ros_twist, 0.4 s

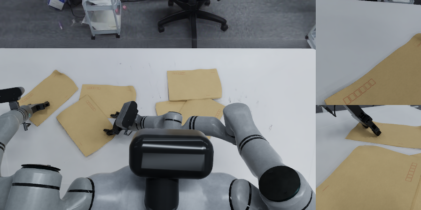R 326 204 17, 25 75 -61, 95 -31 0, 64. L 406 523 17, 61 12 -78, 20 -98 0, 64. Camera -49 7 944, 45 1 -89, 1 -100 0

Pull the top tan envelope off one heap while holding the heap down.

right_twist: {linear: {x: -0.001, y: -0.003, z: 0.012}, angular: {x: -0.01, y: 0.00, z: 0.00}}
right_gripper: {position: 0.064}
left_twist: {linear: {x: -0.014, y: 0.084, z: 0.000}, angular: {x: 0.01, y: 0.01, z: -0.01}}
left_gripper: {position: 0.064}
